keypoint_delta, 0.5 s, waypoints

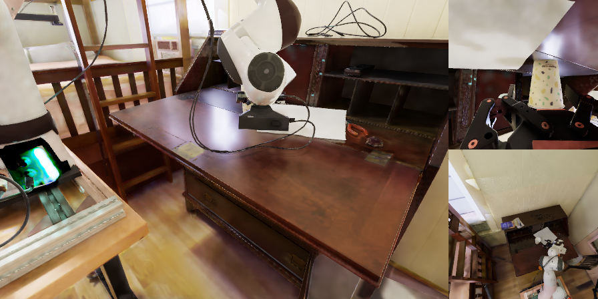R 119 215 729, 13 43 89, -99 2 13, 88. Camera 281, 0 48 88, 100 1 0

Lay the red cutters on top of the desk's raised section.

R663459419520553437540546480
